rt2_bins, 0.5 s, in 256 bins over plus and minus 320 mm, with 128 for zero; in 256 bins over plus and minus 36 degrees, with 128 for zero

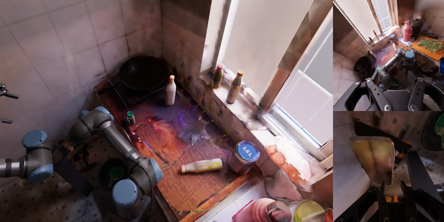R 181 429 -322, -60 19 -78, -14 -98 -13, 50. L -9 91 634, 50 -54 -68, -85 -47 -25, 88. Camera -153 -593 1291, 49 28 -82, 49 -87 0

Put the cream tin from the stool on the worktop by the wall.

0 128 129 121 127 129 127 110 128 128 128 128 128 128 0
